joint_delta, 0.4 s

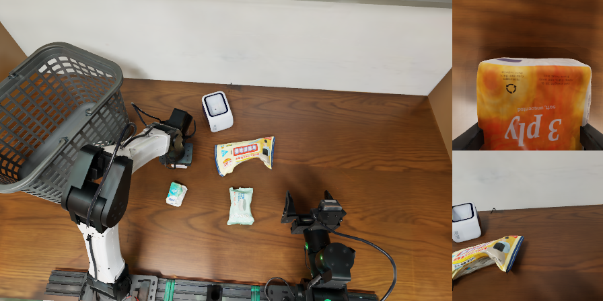R joints 0 1 1 -4 -6 5, 241 -229 185, 99 11 -8, 10 -99 -8, 98. L joints -17 117 76 -36 -3 -16, 400 145 24, 22 0 -97, 1 -100 0, 49. Camera 1 -30 847, 48 2 -88, 7 -100 1

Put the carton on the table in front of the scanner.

L500500500501500500547
